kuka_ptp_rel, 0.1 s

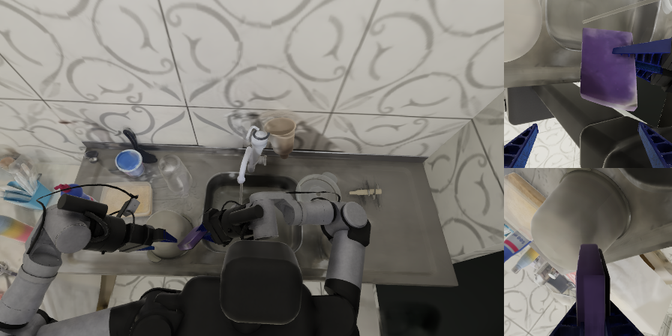R joints -85 -36 49 -122 -81 65 54, 245 164 212, 5 68 -73, -66 -53 -53, 17. L joints 56 86 95 -126 144 90 50, 189 255 289, 13 -53 -84, 13 -83 55, 94. Camera 0 1 1128, 48 0 -88, 4 -100 2

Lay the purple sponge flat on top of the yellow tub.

R: PTP_REL {A1 0.00, A2 0.19, A3 -0.01, A4 -0.10, A5 0.37, A6 -0.27, A7 0.37}
R: GRIP(12.2)
L: PTP_REL {A1 -0.01, A2 0.04, A3 0.20, A4 0.02, A5 0.13, A6 0.06, A7 -0.17}
L: GRIP(94.1)
